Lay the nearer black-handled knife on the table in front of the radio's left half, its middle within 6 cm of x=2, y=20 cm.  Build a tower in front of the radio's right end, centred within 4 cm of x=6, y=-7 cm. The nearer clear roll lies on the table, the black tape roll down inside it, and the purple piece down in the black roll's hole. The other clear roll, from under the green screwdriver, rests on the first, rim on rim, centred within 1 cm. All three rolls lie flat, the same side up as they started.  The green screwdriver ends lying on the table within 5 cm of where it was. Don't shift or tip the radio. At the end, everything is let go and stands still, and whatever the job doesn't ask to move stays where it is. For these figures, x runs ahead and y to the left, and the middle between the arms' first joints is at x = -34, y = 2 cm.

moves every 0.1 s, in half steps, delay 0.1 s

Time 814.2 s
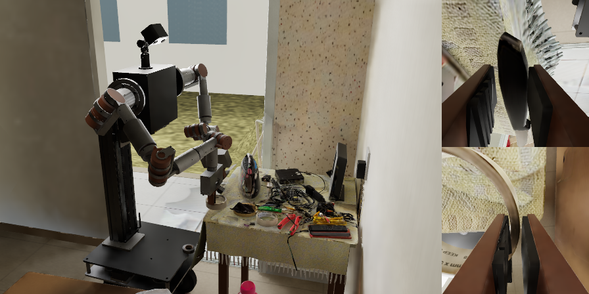C520 R490701628500600500463500407007e444641568 L503707711531593522412519543020e491665767

L474500510498500505490
L474500510498500505490
L474500510498500507490
L474500510498500507490
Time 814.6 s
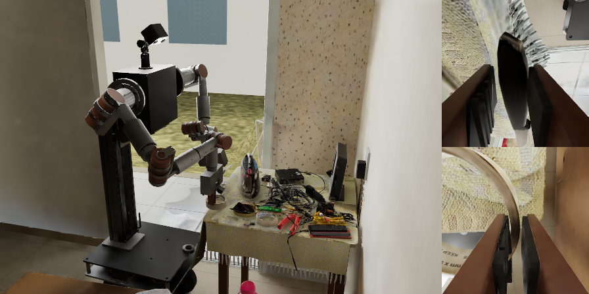C520 R490701628500600500463500407007e444641568 L496707713526595519411516543020e488668769

L474500510498500505490
L473504508496502506490
L473506508496502508490
L474506510498500507490
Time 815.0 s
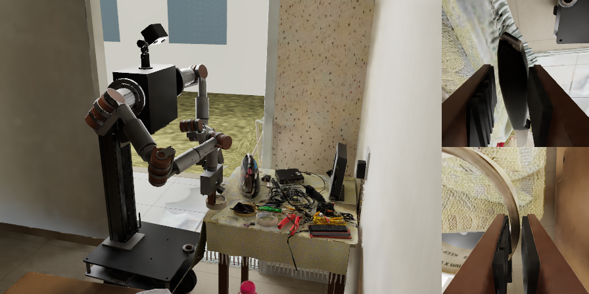C520 R490701628500600500463500407007e444641568 L490707715522596517411513543020e485670771

L474504510498500507490
L474504510496500508490
L474506510496500508490
L474506510498502507490
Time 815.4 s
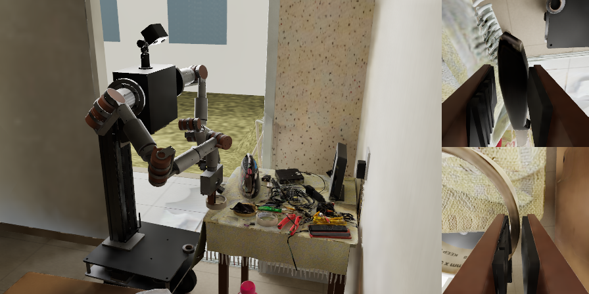C520 R490701628500600500463500407007e444641568 L485707717517597515410509543020e483672773

L485504506e507502506
L486508503495500504490e509506514
L482512504489502504490
L477516507489502504490
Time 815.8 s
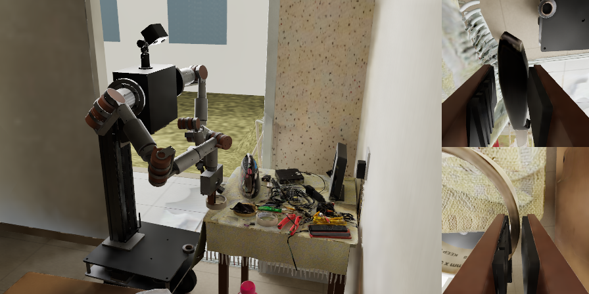C520 R490701628500600500463500407007e444641568 L481709718513598513410506543020e483674775

L478516508489502506490
L478516508489502506490
L485512506494502502490
L486514503493502503490
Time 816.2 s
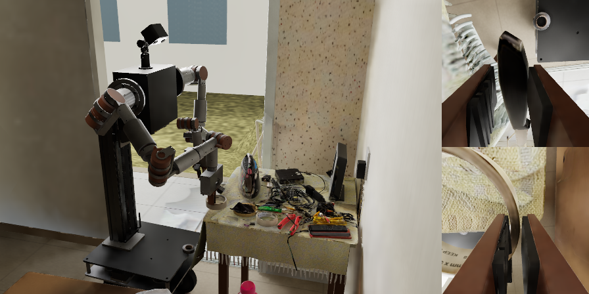C520 R490701628500600500463500407007e444641568 L476712720510599504410507543020e479679783

L484518502489502504490
L481522507489502504490
L481522505487502505490
L481522505489502504490
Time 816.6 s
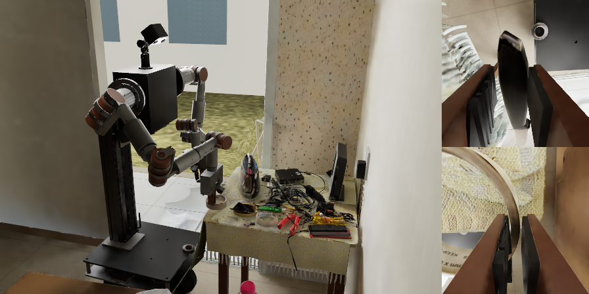C520 R490701628500600500463500407007e444641568 L473715720507600496411508544020e475682788

L487516505494502502490
L489516504493502503490
L486520503488502502490e471514541
L485524506489502504490e466514545
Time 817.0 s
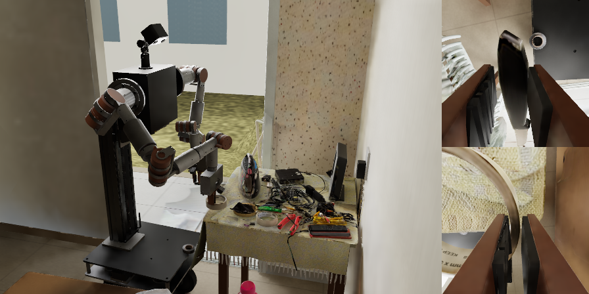C520 R490701628500600500463500407007e444641568 L470720720505599487411510545020e470686797

L482524504487504505490
L484526504487504505490
L491518505493502503490e468506529
L491516505494500500490e456506529
